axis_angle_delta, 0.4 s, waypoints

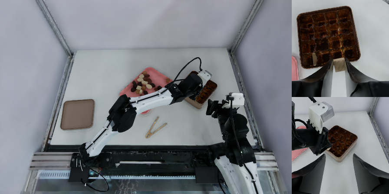R 211 -301 252, 99 -3 -10, -4 -100 -4, 54. L 337 -249 135, 54 -64 -55, -77 -63 -2, 23. Camera -171 -3 957, 50 3 -87, 0 -100 -3

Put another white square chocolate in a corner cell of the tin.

right position: 0.0 0.0 0.0; gripper: 5.4
left position: -2.2 -3.7 -0.8; rotation: -0.22 -0.07 0.97 8.5; gripper: 0.0
